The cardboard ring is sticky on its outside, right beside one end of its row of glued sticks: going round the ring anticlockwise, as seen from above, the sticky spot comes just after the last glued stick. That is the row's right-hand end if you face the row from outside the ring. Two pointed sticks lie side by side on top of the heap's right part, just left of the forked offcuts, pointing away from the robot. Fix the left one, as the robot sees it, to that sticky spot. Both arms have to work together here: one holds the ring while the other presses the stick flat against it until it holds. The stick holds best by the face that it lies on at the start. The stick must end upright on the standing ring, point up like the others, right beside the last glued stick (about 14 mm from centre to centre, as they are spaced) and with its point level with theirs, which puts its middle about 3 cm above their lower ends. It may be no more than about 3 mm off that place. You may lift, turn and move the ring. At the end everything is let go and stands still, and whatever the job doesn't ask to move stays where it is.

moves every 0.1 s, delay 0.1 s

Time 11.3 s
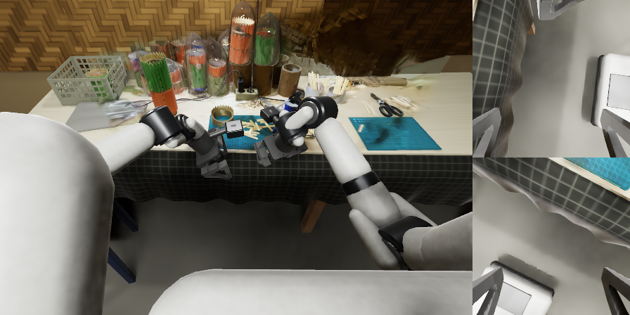C546 R526625371482590539590499545089e568592288 L493624362554584510514503401089e422567281

B519504498
B518505499
B518505499
B518505499
B519505499
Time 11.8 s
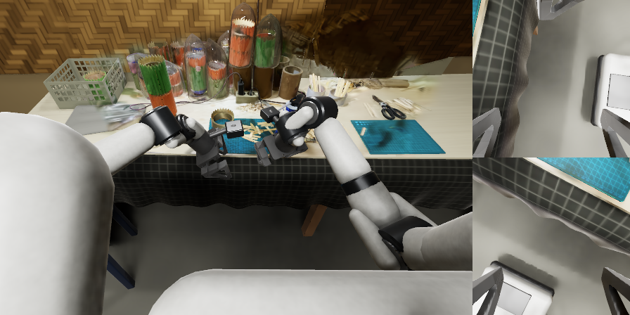C546 R526625371482590539590499545089e568592288 L493624362554584510514503401089e422567281

B519505498
B519505498
B519505498
B518505498
B518505499
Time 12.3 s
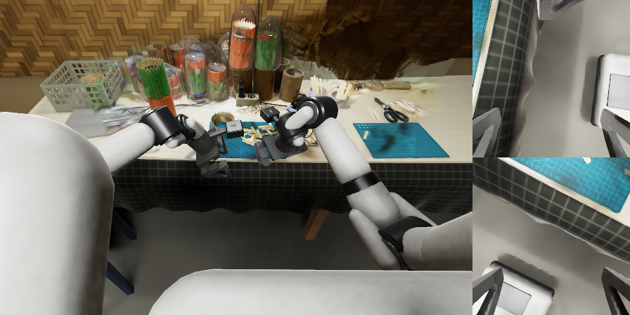C546 R526625371482590539590499545089e568592288 L493624362554584510514503401089e422567281

B518505499
B519505499
B519504498
B519504498
B519504498
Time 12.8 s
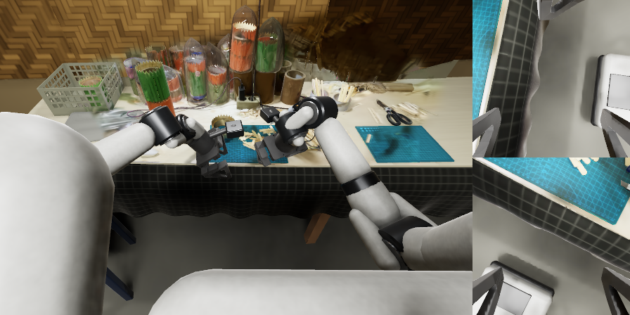C546 R526625371482590539590499545089e568592288 L493624362554584510514503401089e422567281

B519505498
B519505499
B519505499
B518505499
B518505498
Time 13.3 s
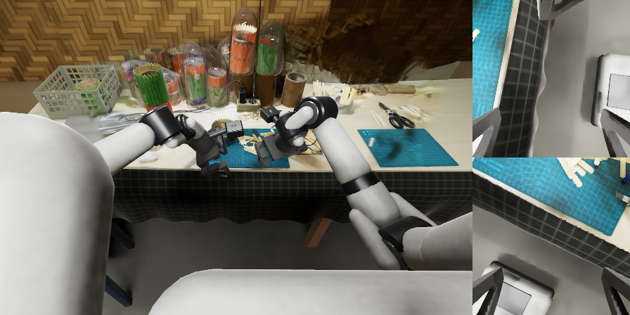C546 R526625371482590539590499545089e568592288 L493624362554584510514503401089e422567281

B518505498
B519505498
B519505499
B519505499
B519505499
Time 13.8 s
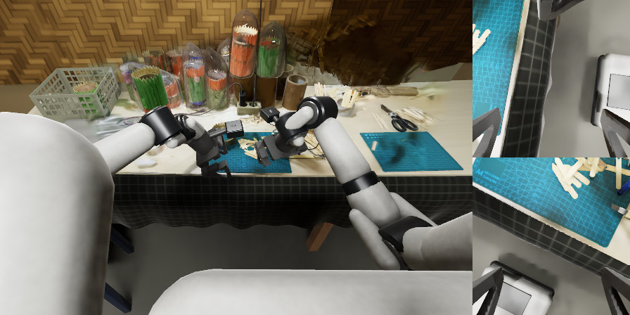C546 R526625371482590539590499545089e568592288 L493624362554584510514503401089e422567281

B518505498
B518505498
B518505498
B519504499
B519504499
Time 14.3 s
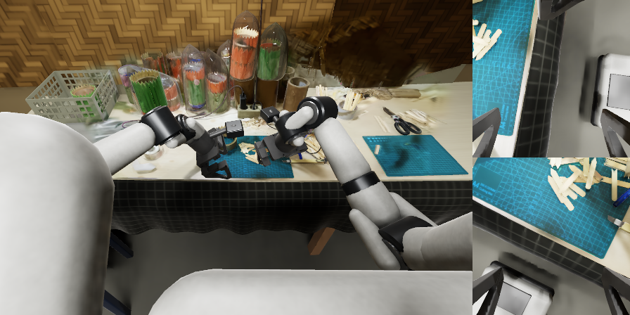C546 R526625371482590539590499545089e568592288 L493624362554584510514503401089e422567281

B519504499
B519505498
B519505498
B519505498
B519505499
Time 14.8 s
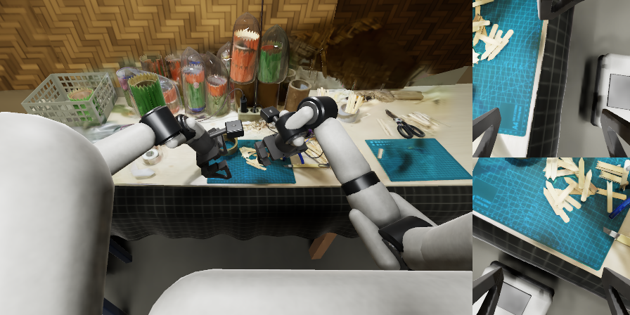C546 R526625371482590539590499545089e568592288 L493624362554584510514503401089e422567281

B518505499
B518505499
B518505498
B518505498
B519505498
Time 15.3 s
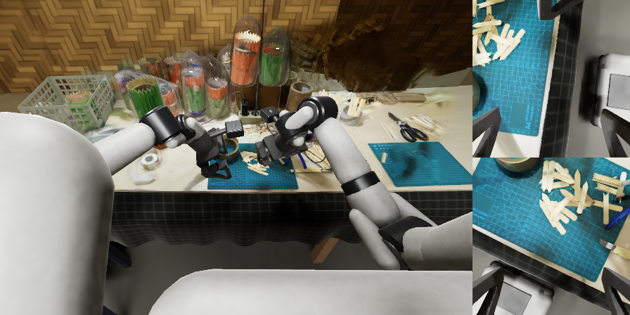C546 R526625371482590539590499545089e568592288 L493624362554584510514503401089e422567281

B519505499
B519505499
B519505499
B519505498
B519504498
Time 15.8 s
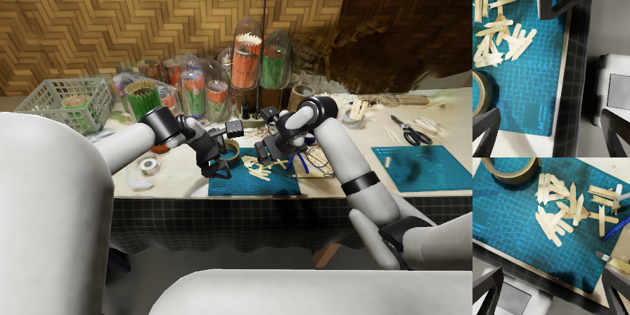C546 R526625371482590539590499545089e568592288 L493624362554584510514503401089e422567281

B518504498
B518504499
B518505499
B519505498
B519505498
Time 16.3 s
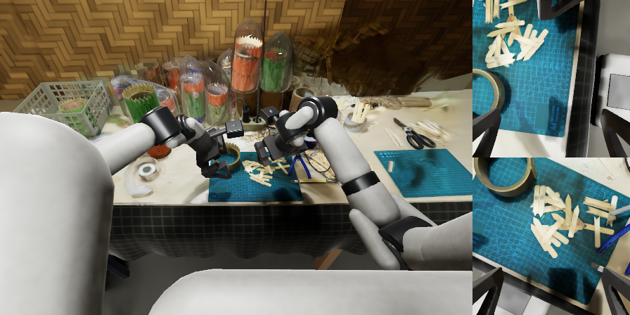C546 R526625371482590539590499545089e568592288 L493624362554584510514503401089e422567281

B519505498
B519505499
B518505499
B518505499
B518505498
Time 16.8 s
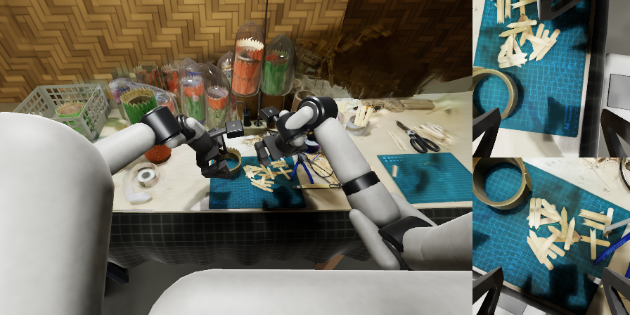C546 R526625371482590539590499545089e568592288 L493624362554584510514503401089e422567281

B519505498
B519505498
B519505499
B519505499
B514503499
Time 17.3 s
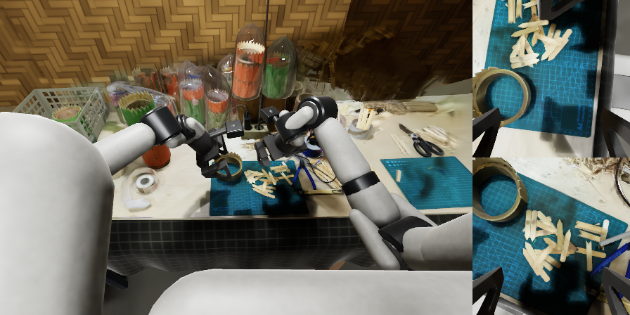C546 R526625371482590539590499545089e568592287 L493624362554584510514503401089e422567281

B509502499
hold
hold
hold
hold
R502510499500499500460 L502505505500500501460
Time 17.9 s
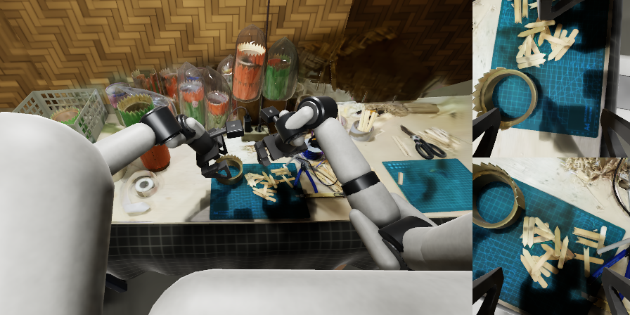C546 R526625371482590539590499545089e568592288 L493624362554584510514503401089e423567282

R505521498499498500460 L504511510499499502460
R508533498499499499460 L508517512498500503460
R510537501499500498462e508501494 L510517513498501503476
R505530502500499499478e502502495 L509514511499500503492
R501526503499499500493 L508512508
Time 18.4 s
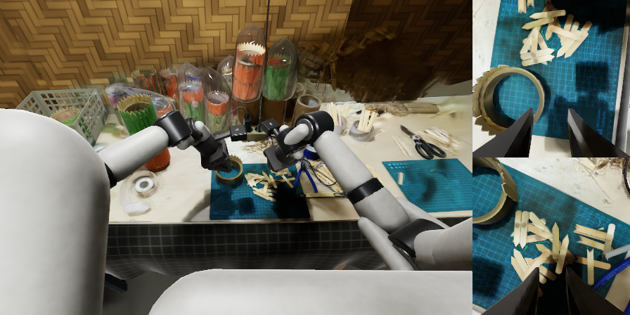C546 R527637372481590538589499546019e572592286 L494632367550586509516501401030e428570286

R499524503 L506512506500501502500
R500520505 L503512505
R498511508 L504509503499500502500
R498508507501499499500 L504506503
R496504504 L503503502
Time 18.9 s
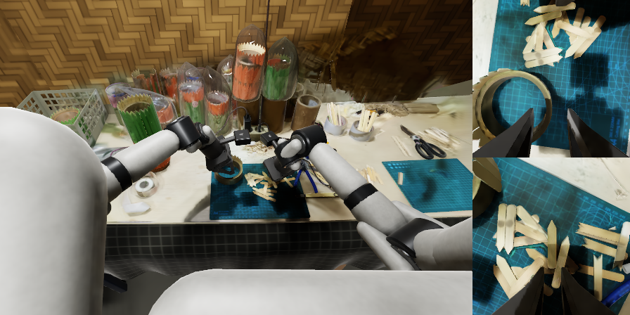C546 R528648373482591536589499546015e571592286 L496638370547588509516501401029e433573288

R495502504 L501503501
R496502506 L500504500
R496504506e492501502 L502504500
R495504506e492501501 L502505500
R493504504 L502506500
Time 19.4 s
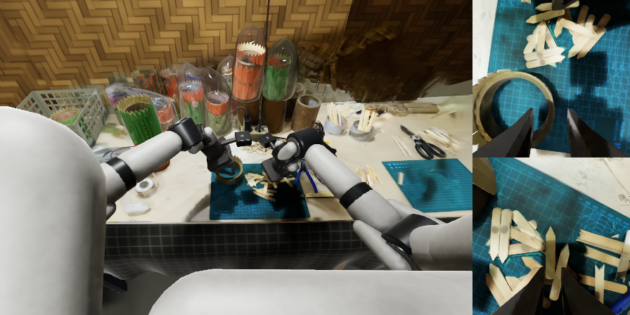C546 R527651375483591537588497548015e570591288 L496640370547588508516501401029e434573289

R496504501 L501504499
R498500502
R498498502
R498499501
R498499501
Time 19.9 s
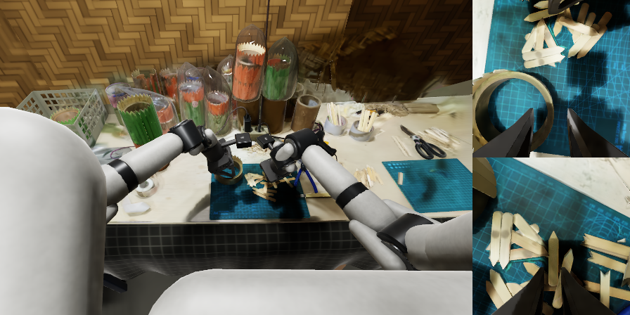C546 R526652376482591537588498547015e568591288 L496642370547588508516501401029e435574289

R498499501
hold
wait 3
R500502502 L500509501501501501500
R500505503 L499517502
R500504502 L499516500
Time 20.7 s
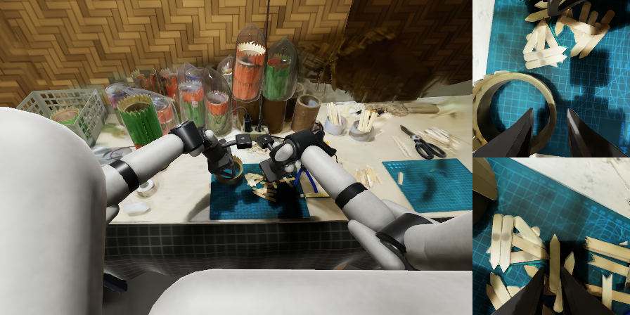C546 R526654376481591537588499547015e568591288 L497644371546588509515502401029e435574289

R499501504 L500512499
R498501504500499501500 L501509501501501500500
R498501503 L501508502
R499500503 L500508501
R499500503 L499507501
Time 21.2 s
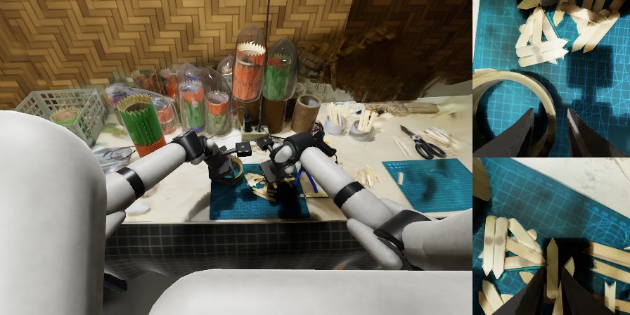C546 R526656377481591536588500548015e567590289 L497650371546589508513502401029e438577289

R498499502 L499504502
R498499502 L499504502
R498500502 L500504502
R499500502 L500504502
R499498501 L499501502
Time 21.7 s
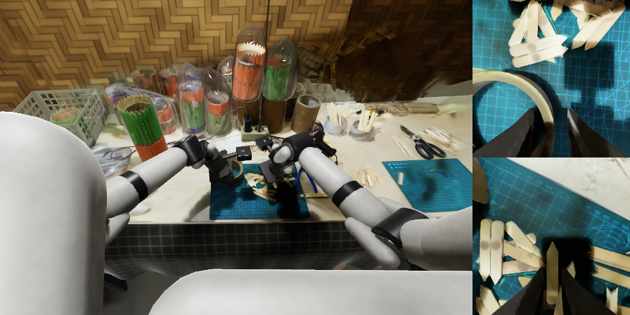C546 R526657378481591536588500548015e566590290 L497654370546589508513502401029e439578289

R499498500 L499499502
L498497503
L498497503
L498497503
L498497503
L499498502
hold
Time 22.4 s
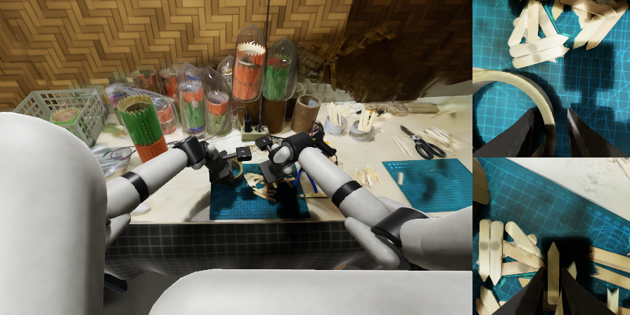C546 R525657378481591536588500548015e566590290 L497654370546589508513502401029e439579289

hold
R500499501500500500493 L500499501500500500470
R500499500500500500493 L500499501500500500470
L500498500500500500485
L499499499500500500491
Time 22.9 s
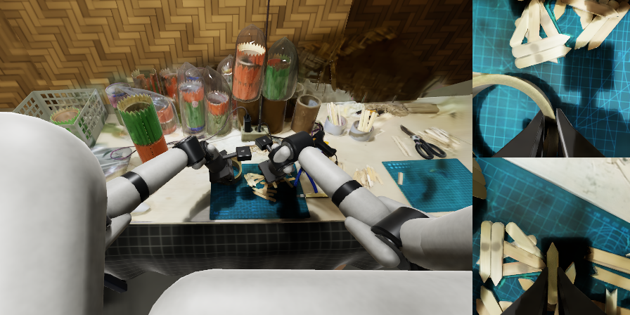C546 R525657378481591536588500548008e566590290 L497654371546588508514502401010e439579289

L499499499500500500491
L500499500500500500491
R500498500 L500496500
R500496500 L500493500
R500491501501500500500 L499485502500499499491
R501486501 L496480503498497498491
R502483502506499499500 L494472511496493496491
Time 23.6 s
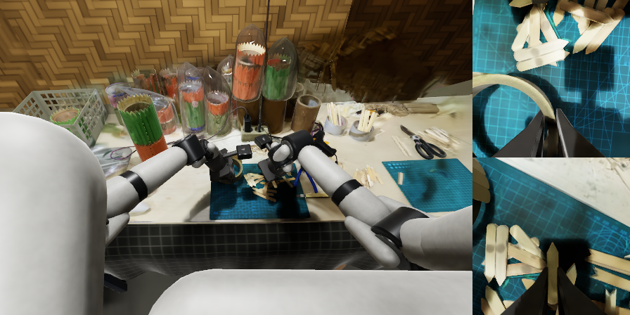C546 R524654379480591537587500549008e567590290 L497651371547588509514502401010e439578290

R506483502510498497500 L492467517495490494491
R506484499514497496500 L498466521494487492491
R504486495516497496500 L505467522492486491491
R505485496518497496500 L515469522492486490491
R505484497518497496500e513514474 L520470522492486489491
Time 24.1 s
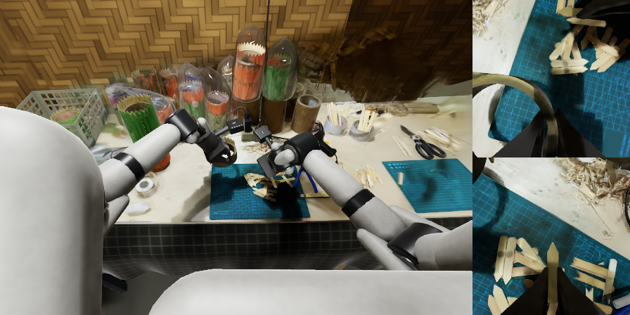C546 R524643380481581556585485551008e573593284 L495637380555583511535489407010e440575293

R505484497518496495500e510513474 L525472521492486489491
R502484496518496496500 L526474520492485490491
R502484496518496496500 L530474519492485490491
R503483497518496496500 L531475518492485489491
R503482498518496496500e506508478 L533476516492486489491
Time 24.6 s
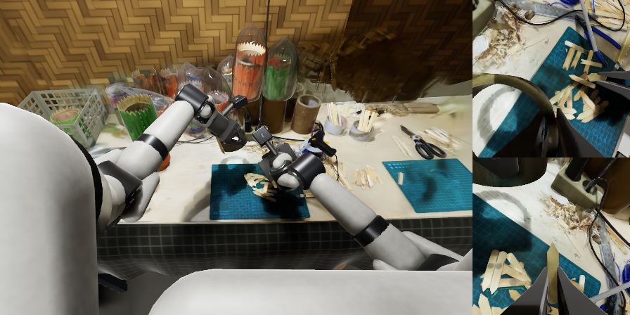C546 R524633380481559578579462548008e578598274 L506626390565574515554468422010e452574300

R503482498519496496500e502510477 L534477515492486490491
R500484496518496497500 L535477514492485490491
R502484498517497496500 L535477513493486490491
R504488500511498497500 L525485506496492493491
R501490499510497498500e493509485 L522489503495493493491
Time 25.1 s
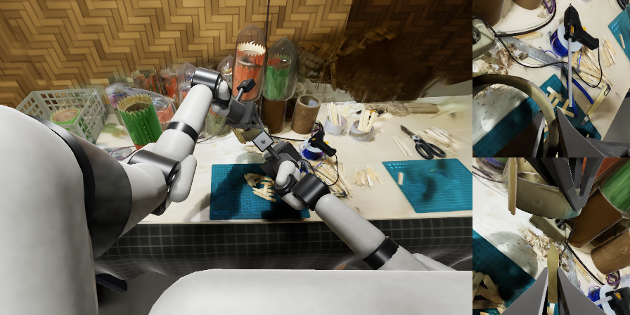C546 R524623380478533592573443538008e581600266 L520616397572565524565450443010e467572305

R501489499513497497500e490512482 L519489505493490493491
R500493498510498499500 L517490505494491494491
R497491500510498499500 L520490502495492493491
R500489502513498498500e491507491 L516492502494491493491
R501491502512498498500e487509489 L513495501494491493491
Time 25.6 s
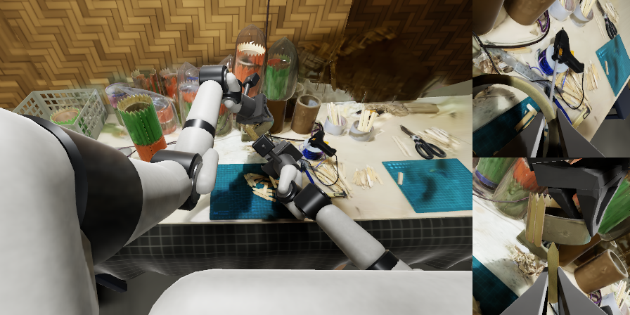C546 R523618380474514595569433529008e579603261 L527612400574560531567439459010e476572306

R501498500506499499500 L511495500497495495491
R499499500506499499500 L510495500497495495491
R501493503509498498500e489505495 L507495501495492494491
R502492504510498498500e485507494 L508494501495492494491
R501496504508499499500 L509495499496494494491
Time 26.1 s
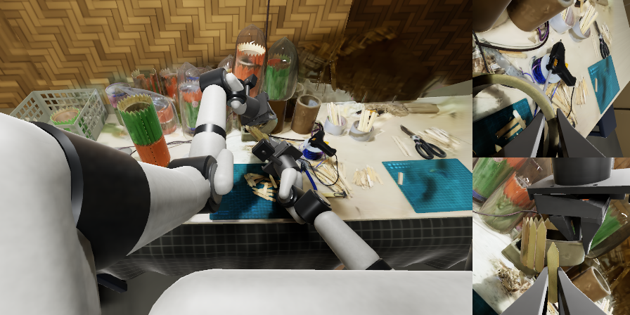C546 R523614381471499596565427519008e575606259 L530611401574556537566430473010e483574305

R498500503507499499500 L506496499496494495491
R500498503505499499500 L503497499497496496491
R501496504e484506495 L503497499499498498491
R502494503e484506494 L502497499
R500498500 L501497499e496500500
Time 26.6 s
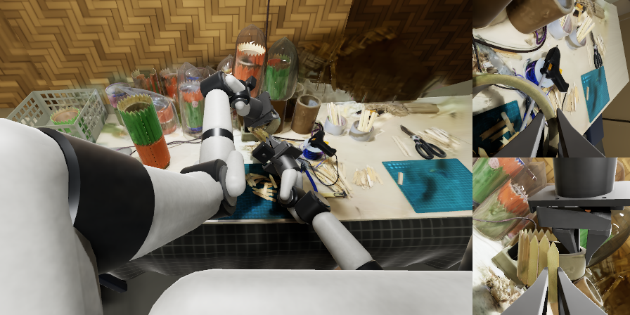C546 R523613383469492595563424514008e570608259 L531610401574554540564426481010e488575303

R497502497 L502498499e495499501
R499501499
hold
L500497501
L501497501
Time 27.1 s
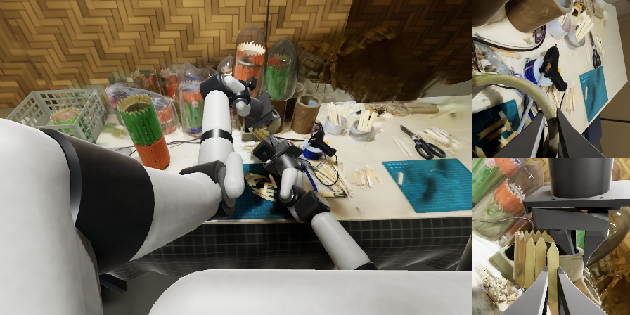C546 R523613383469492595564424514008e568609258 L532610401574554540564425482010e487576303

L501498500
hold
hold
hold
hold
